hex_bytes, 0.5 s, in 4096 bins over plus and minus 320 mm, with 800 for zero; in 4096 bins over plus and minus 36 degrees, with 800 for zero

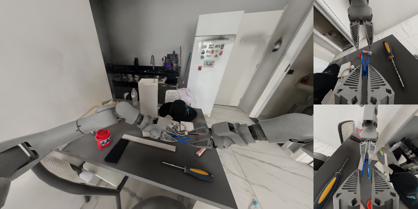R 184 383 344, -66 61 44, 14 -47 87, 45. L 111 414 378, 79 60 9, -27 48 -83, 19. Base. Camera 524, 0 46 89, 100 0 0

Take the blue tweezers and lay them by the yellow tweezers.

80580B7FA7F58048009D47FD7D97D983D7EC7E5FF3800800800
